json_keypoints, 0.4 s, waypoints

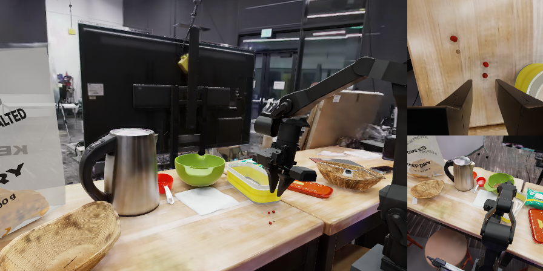R 293 39 73, 4 14 -99, 99 -12 2, 22. Camera -111 597 339, 79 -58 -18, -58 -81 5
{"arm": {"points": [288.3, 22.5, 191.6, 271.8, 42.0, 72.5, 313.2, 36.9, 73.3]}}

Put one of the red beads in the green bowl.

{"arm": {"points": [264.0, 64.5, 155.7, 242.3, 83.0, 37.2, 283.9, 86.2, 37.5]}}
